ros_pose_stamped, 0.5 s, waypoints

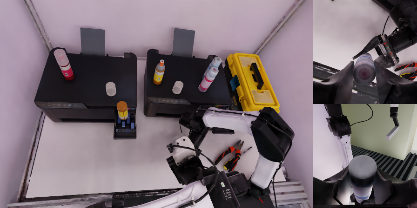R 134 -1 141, -68 67 -31, -72 -69 8, 34. L 137 17 229, 77 4 -64, 28 -92 28, 34. Camera 36 211 821, 46 -22 -86, -20 -97 15
right_pose: {position: {x: 0.1344, y: -0.0012, z: 0.1414}, orientation: {x: -0.734, y: 0.339, z: 0.553, w: 0.200}}
right_gripper: {position: 0.0340}
left_pose: {position: {x: 0.1369, y: 0.0170, z: 0.2287}, orientation: {x: 0.885, y: 0.192, z: 0.420, w: 0.067}}
left_gripper: {position: 0.0343}

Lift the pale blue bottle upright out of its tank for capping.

right_pose: {position: {x: 0.1323, y: 0.0001, z: 0.1460}, orientation: {x: -0.727, y: 0.332, z: 0.563, w: 0.209}}
right_gripper: {position: 0.0000}
left_pose: {position: {x: 0.1395, y: -0.0026, z: 0.2307}, orientation: {x: 0.875, y: -0.043, z: 0.455, w: 0.162}}
left_gripper: {position: 0.0000}
